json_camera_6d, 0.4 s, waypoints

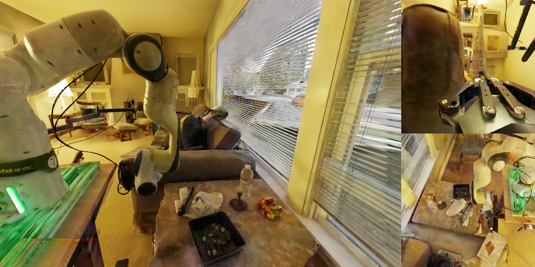R -334 140 901, -38 -21 90, -4 -97 -25, 5. Camera 587, 2 -96 -28
{"arm": {"position": [-0.334, 0.140, 0.901], "rotation": [-0.923, 0.130, -0.363, -0.039, -0.968, -0.248], "gripper": 0.005}}

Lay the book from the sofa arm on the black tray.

{"arm": {"position": [-0.236, 0.184, 0.761], "rotation": [-0.981, 0.028, -0.192, 0.028, -0.959, -0.282], "gripper": 0.000}}
